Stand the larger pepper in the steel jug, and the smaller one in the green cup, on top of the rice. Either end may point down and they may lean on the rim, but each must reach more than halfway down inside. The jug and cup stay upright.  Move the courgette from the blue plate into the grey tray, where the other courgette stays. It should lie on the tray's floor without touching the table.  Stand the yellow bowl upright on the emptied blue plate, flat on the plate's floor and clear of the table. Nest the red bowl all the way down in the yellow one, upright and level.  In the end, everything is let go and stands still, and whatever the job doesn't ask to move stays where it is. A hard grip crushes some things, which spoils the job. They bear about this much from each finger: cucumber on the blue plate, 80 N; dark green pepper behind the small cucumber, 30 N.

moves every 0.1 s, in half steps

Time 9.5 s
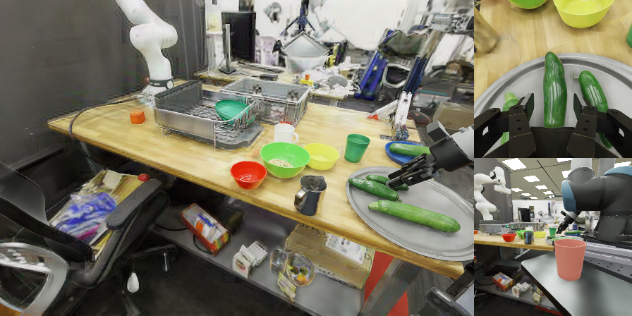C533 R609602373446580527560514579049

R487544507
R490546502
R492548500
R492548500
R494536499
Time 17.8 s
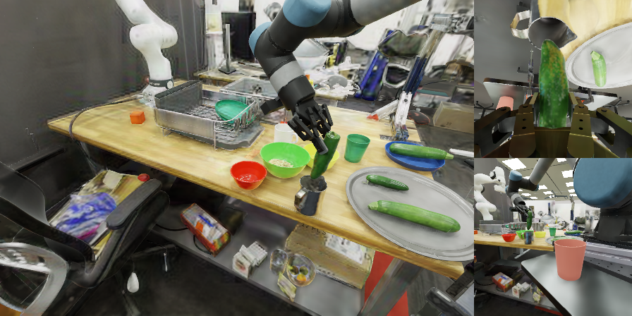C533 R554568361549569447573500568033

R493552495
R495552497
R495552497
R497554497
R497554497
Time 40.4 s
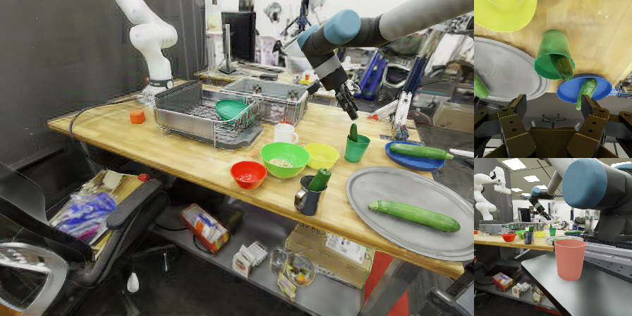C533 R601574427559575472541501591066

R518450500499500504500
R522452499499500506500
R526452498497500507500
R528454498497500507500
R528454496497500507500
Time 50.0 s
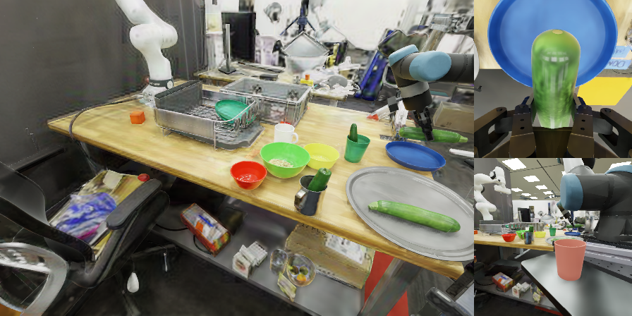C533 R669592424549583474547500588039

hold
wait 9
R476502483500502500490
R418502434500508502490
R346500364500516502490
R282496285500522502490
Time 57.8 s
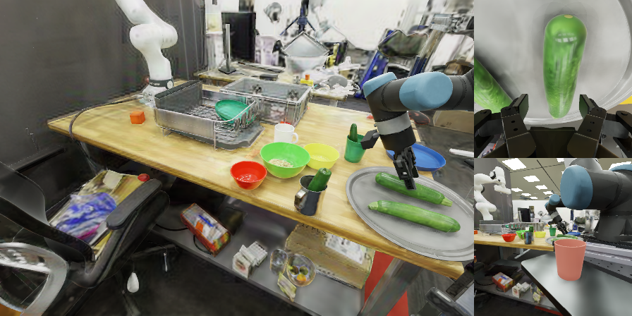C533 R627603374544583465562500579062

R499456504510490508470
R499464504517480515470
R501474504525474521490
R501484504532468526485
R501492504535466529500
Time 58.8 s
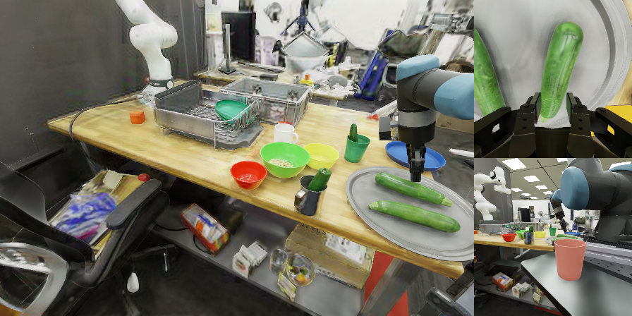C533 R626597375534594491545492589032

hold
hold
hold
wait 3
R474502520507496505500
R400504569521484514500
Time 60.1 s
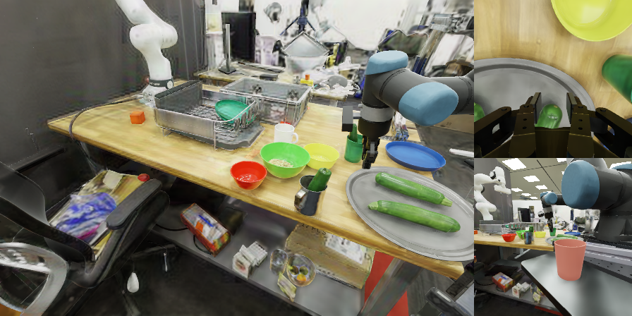C533 R596598392520597514532480593032

R271492566531464528500
R324494546523472522500
R379496526516482515500
R429498513508490509500
R462500506503494505500
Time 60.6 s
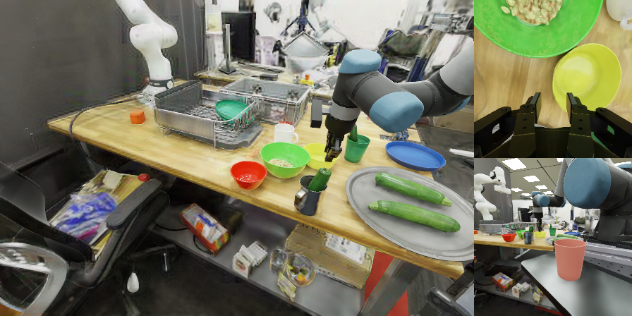C533 R573597399508596527522472593032

R480502502
R488502501
R494502499
hold
hold
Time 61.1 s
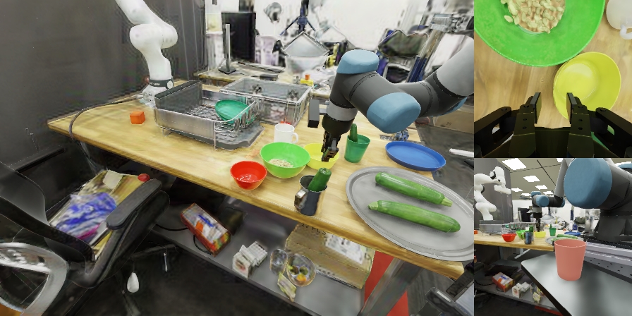C533 R571597399506596527521472594032

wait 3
R503510503
R504518507
R504528511
R505534515
R505536515
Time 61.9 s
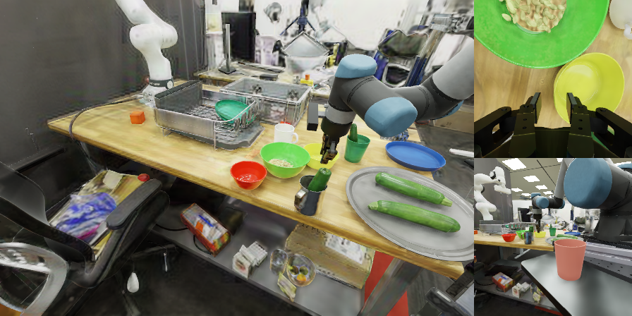C533 R571600400506596527521472594032

R505538515
R505538515
R505540515
R505540515
R505540515
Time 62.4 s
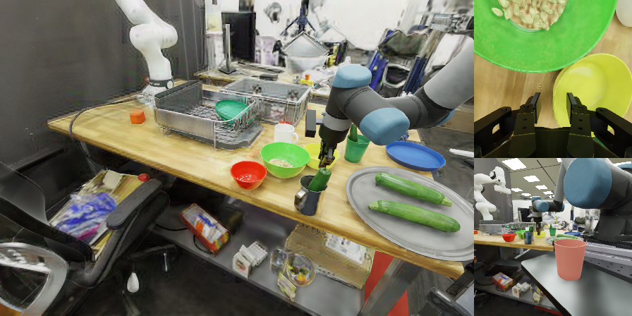C533 R571606402506596527521472594032

R504530511
R504520509
R504512507500502500468
R503506505500502500468
R503502503500502500468
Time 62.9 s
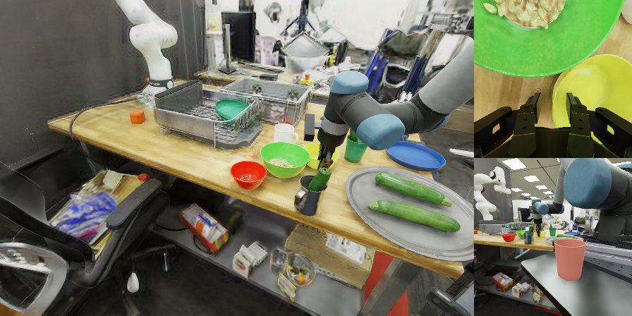C533 R571609403506596527521472594024

R503502503
R504500501500500500483
R502500502500500500494
R502500502500500500494
R502500500500500500494
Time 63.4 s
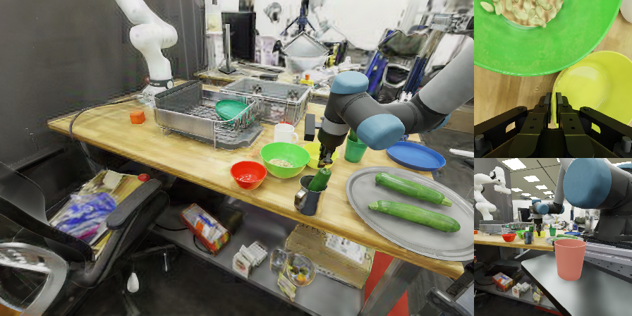C533 R572609403506596527522472594006

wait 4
R502488500
R504478499
R504466499
R506458501
R504452501
R502450502
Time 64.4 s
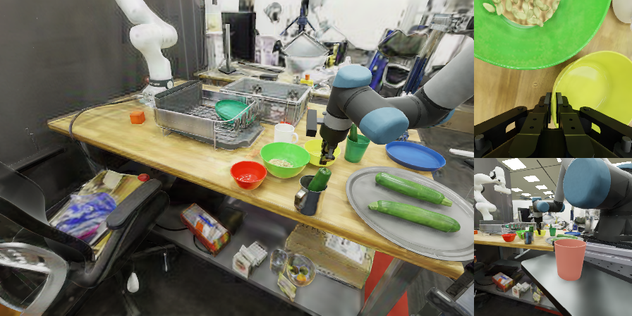C533 R573605403507596527521472594006

R498448502502502500494
R497448503502504500494
R493448504502506500494
R489448504502508500494
R484446503500508500494
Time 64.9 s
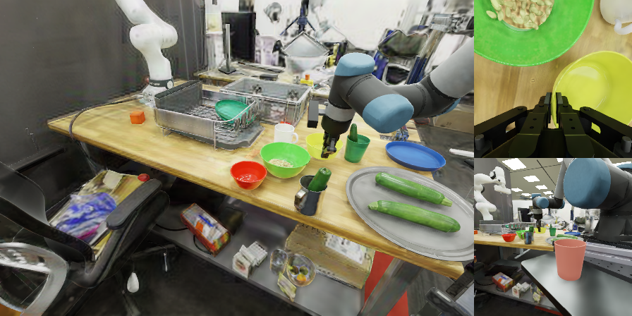C533 R573598404507596527524472593006

R482446504500508500494
R480446504500508500494
R480446504502506500494
R478446505502506500494
R478446503502506502494
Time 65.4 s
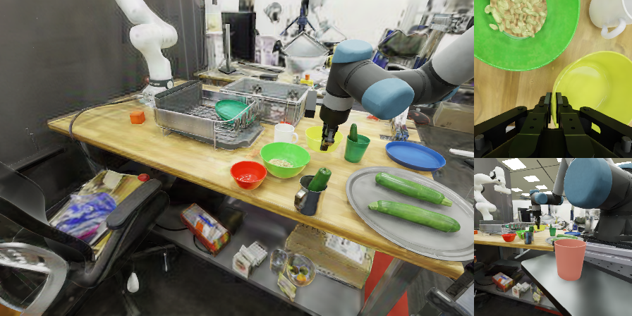C533 R570592404509596526527472592006

R478446503502508502494
R480446502502508502494
R480446504502508500494
R480446504500508500494
R480446504500508500494
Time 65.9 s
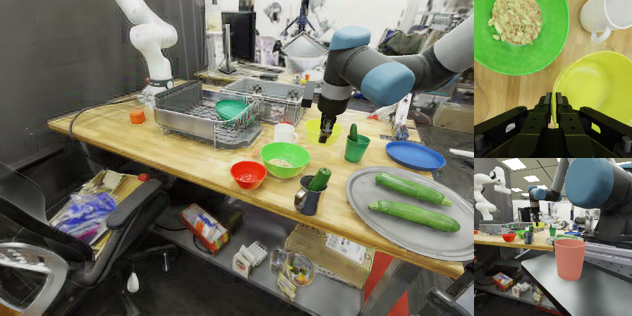C533 R568585404510596526531472591006

R480446502500508500494
R480446502502508500494
R480446502502506500494
R480446502502506500494
R480446502502506500494
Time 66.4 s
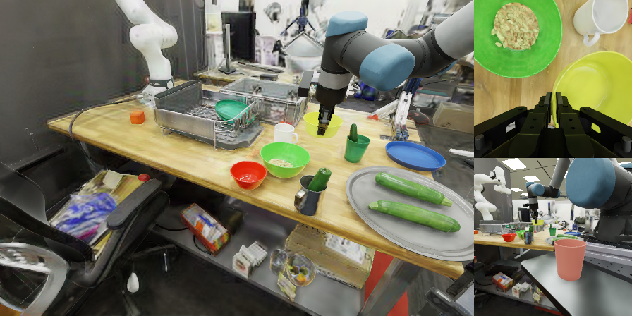C533 R566578405511596526535472590006

R480446502502508502494
R480446502502508502494
R478446503502508502494
R478446503502508500494
R482456502
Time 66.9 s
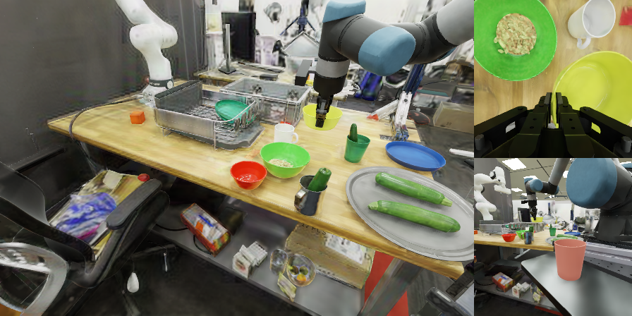C533 R564573405511596525538472588006

R488466503
R492476502
R494484501
R494486501
R494488499
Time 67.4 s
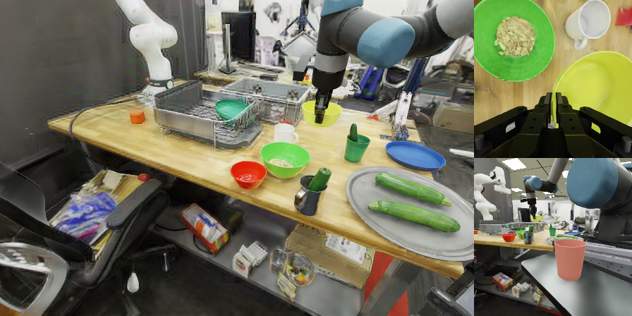C533 R562569405512596525539472587006

R496490499
R496492499
R498496500
hold
hold
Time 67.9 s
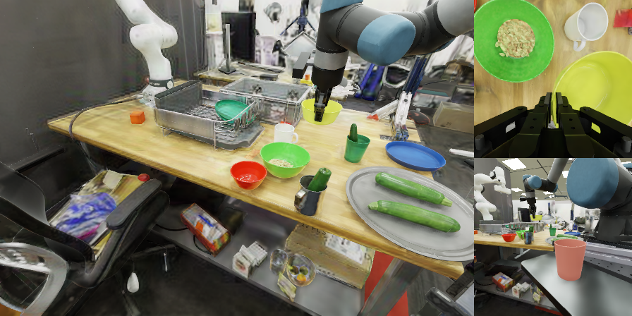C533 R562568405512596526539471587006

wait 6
R529496512498506500494
R600480538498526500494
R692460563498550500494
R774440574500570500494
R738446561500562500494
R752444548500564500494
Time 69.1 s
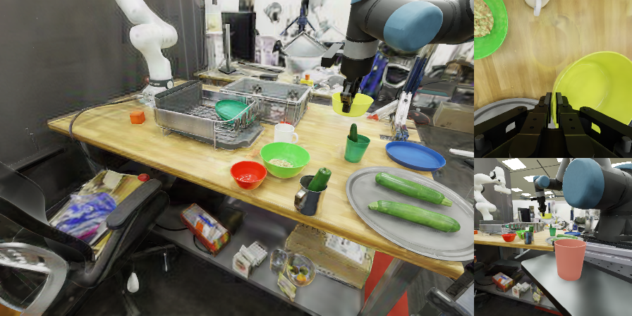C533 R588563413518596522559472576006

R709452530502552500494
R653464518502538500494
R599474511502526500494
R554484505500514500494
R527492500500508500494
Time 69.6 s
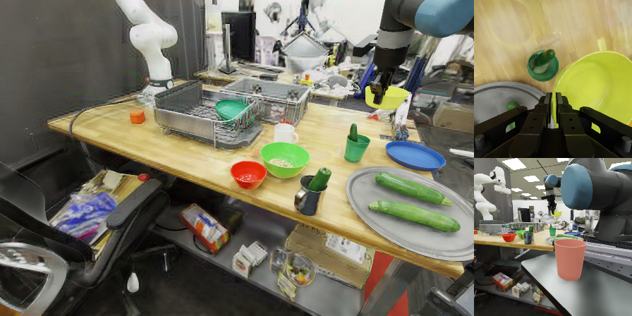C533 R609558417522596519572472564006

R514494499
R508496498
R504496499
hold
hold
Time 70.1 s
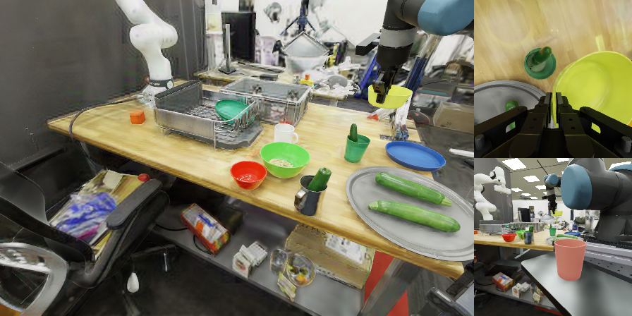C533 R611558417522596518573471562006

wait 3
R523524509500506500494
R584582529500524500494
R664658546500546500494
R654650540498544500494
R704700534498558500494
R658656519498544500494
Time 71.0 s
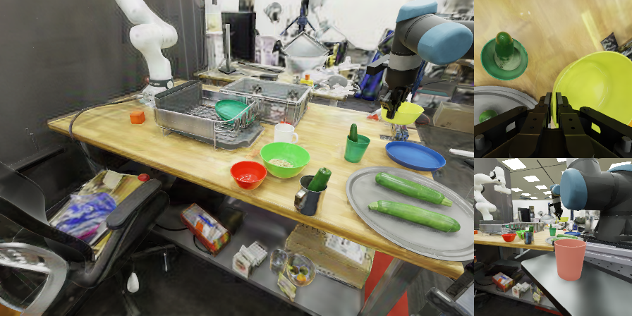C533 R630575422525596514583471547006

R677676505500550500494
R656658495500544500494
R619622491500534500494
R580584491498522500494
R543550493498512500494
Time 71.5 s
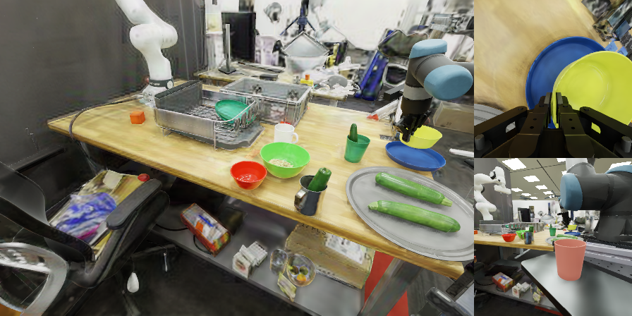C533 R650595423527596509591471530006

R521530493
R509518496
R505512497
R502510498
R500506498
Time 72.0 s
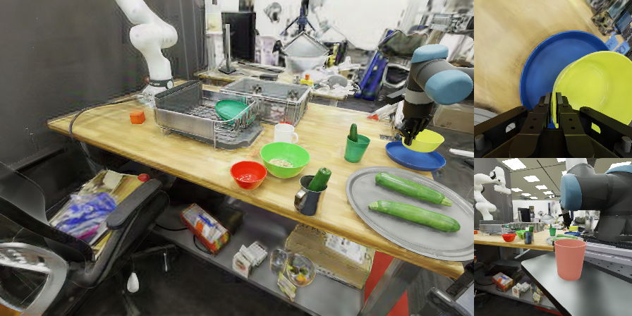C533 R652597422527596508592472528006

hold
hold
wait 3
R498508500
R498518500
R498528500
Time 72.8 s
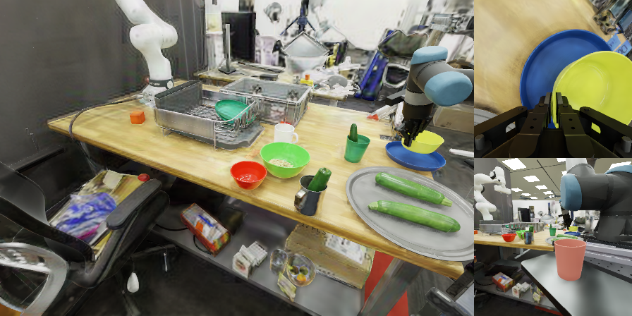C533 R652598422527596508592472528006

R498538500
R498542500
R498544500
R498544500
R498544500
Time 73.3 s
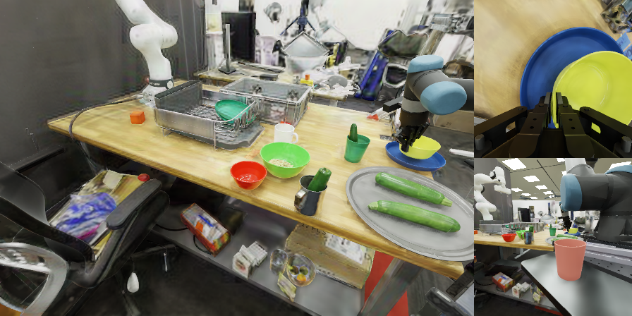C533 R652604422527596508592472528006

R498534500
R498524500
R498514500500500500524
R498508500500500500524
R498504500500500500524
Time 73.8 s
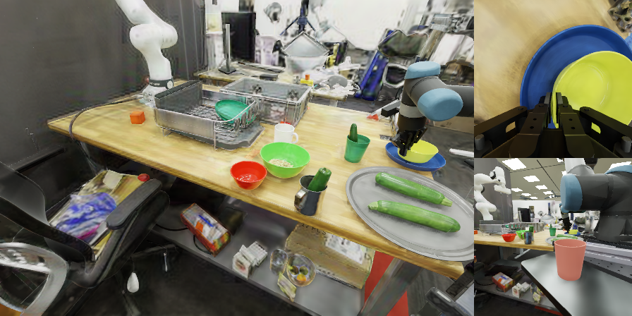C533 R652608422527596508592472528012

R498500500500500500524
R500498500500500500512
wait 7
R498486500
R494476499
R492468500
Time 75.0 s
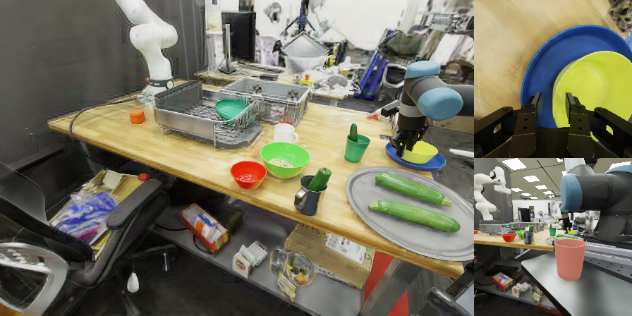C533 R652607422527596508592472528030

R489462498
R489458498
R489456496
R491454498
R493454497
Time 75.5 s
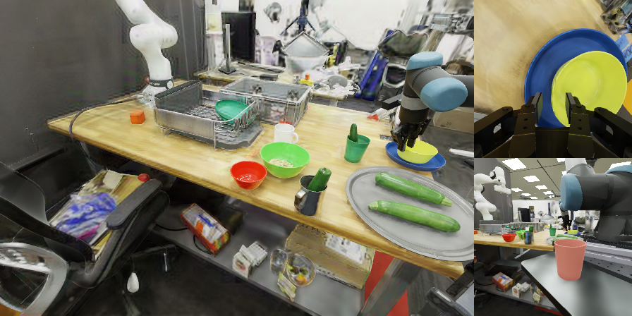C533 R651602422527596508592472528030

R493454497
R494454499
R492454500500498500500
R492454500
R490452500502496500500
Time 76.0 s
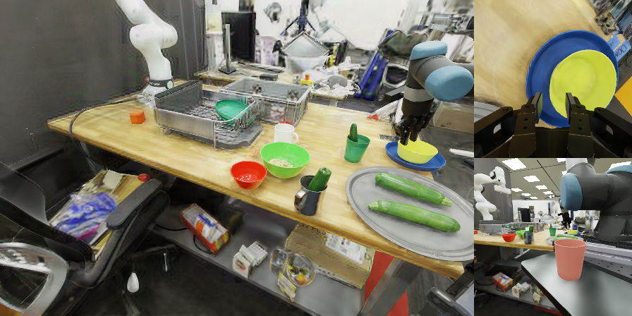C533 R650594421527596507592472529030

R490452500
R490452500
R487454499502496500500
R487454497
R487454497500496500500
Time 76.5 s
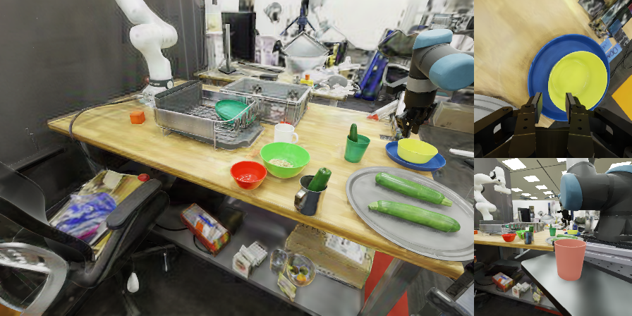C533 R649587421527596509591471530030

R487454497
R487454497500494500500
R487454499
R488454501
R488454501
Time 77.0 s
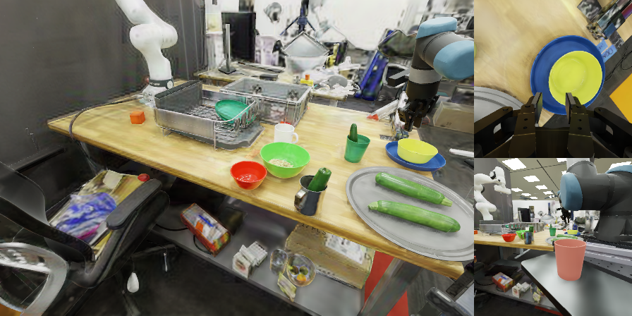C533 R647581420527596509590471532030

R488452501502496500500
R488452501
R488452501502496500500
R488452501
R488452501500494500500
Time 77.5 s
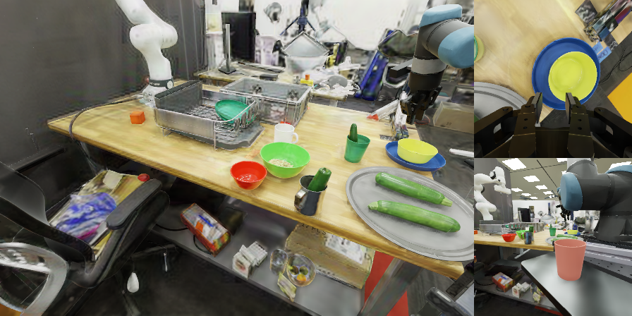C533 R646574419527596510590471533030

R488452501
R488452501
R487452499
R487452499502496500500
R490462500
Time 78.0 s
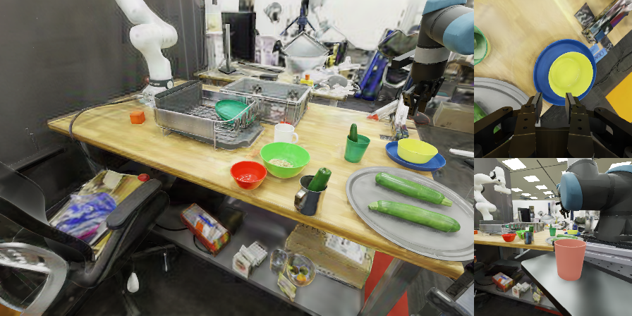C533 R644567419527596510589471535030

R492474502
R495484503
R497490503
R497494503
R498496502
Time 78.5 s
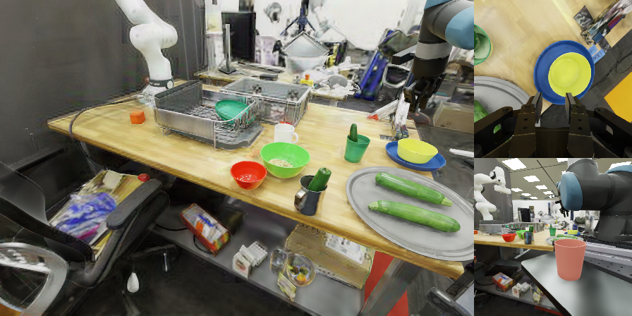C533 R643565419527596511589471536030

R498496502
R498498502
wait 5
R486504503500498500500
R444512508500490500500
R382524511500478498500
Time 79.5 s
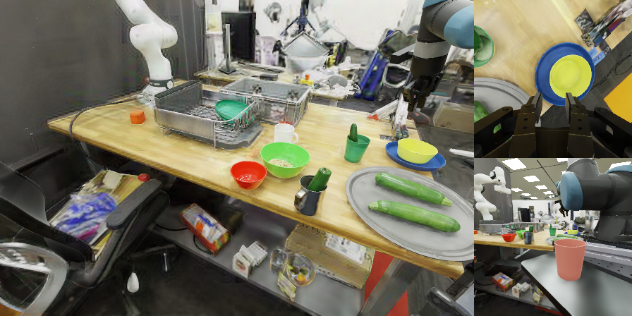C533 R641565420527596512588471537030

R304540512502462498500
R228554502501448496500
R268548497501456496500
R219558477501446496500
R290546476501460496500
